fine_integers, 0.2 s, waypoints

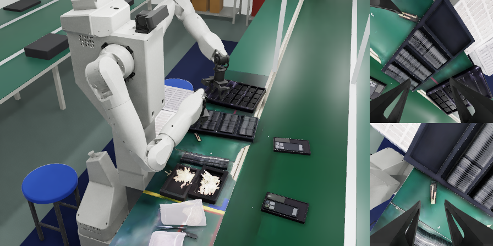R 264 217 96, -16 23 -96, 79 61 1, 50. L 316 406 191, -6 -7 -100, -77 64 0, 84. Camera 815 -1444 1299, -29 77 -56, 94 35 0
26367,21714,9630,-12694,-25939,-1941,4970,31551,40649,19077,12942,-27747,600,8404

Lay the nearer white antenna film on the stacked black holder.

done
